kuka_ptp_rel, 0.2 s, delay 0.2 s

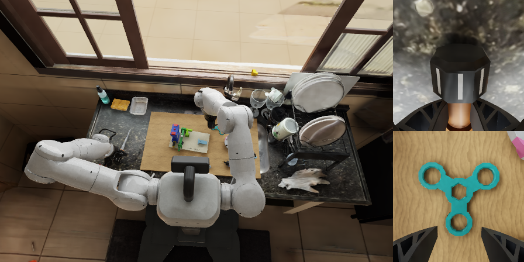R joints 26 -99 -73 -67 -99 -28 -53, 485 -94 58, -2 -22 -97, -100 0 2, 42. L joints 100 36 -51 -121 70 -17 -1, 275 425 23, 25 -3 -97, 14 99 0, 24. Camera -178 -25 1209, 47 2 -88, 6 -100 1

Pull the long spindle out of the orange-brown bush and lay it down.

R: GRIP(42.8)
L: PTP_REL {A1 0.70, A2 -0.69, A3 -1.48, A4 0.63, A5 -0.30, A6 -0.84, A7 -0.44}
L: GRIP(0.0)
